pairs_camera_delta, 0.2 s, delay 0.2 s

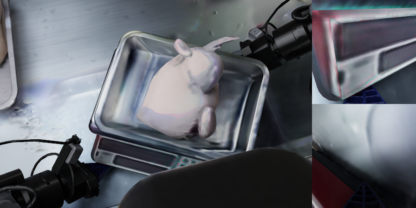R 195 -79 804, -74 34 59, 66 54 52, 0. L -118 157 738, 69 -24 68, 70 44 -56, 0. Camera 767, 0 -30 -95

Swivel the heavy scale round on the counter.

R: position x=+2 y=+32 z=-12 rotation rx=-1.1 ry=-1.7 rz=-4.3 | L: position x=-13 y=-30 z=-2 rotation rx=+2.1 ry=-0.8 rz=+1.0
